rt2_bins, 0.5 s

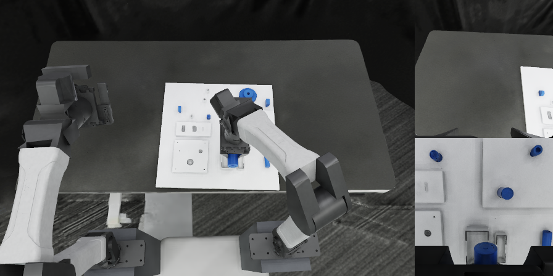R 259 -118 68, 17 -3 -99, -7 -100 2, 29. L 339 249 225, 74 0 -67, 1 -100 1, 73. Camera -39 -22 909, 39 -2 -92, -5 -100 1

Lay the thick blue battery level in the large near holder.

0 129 129 128 128 128 128 255 128 128 128 128 128 128 2
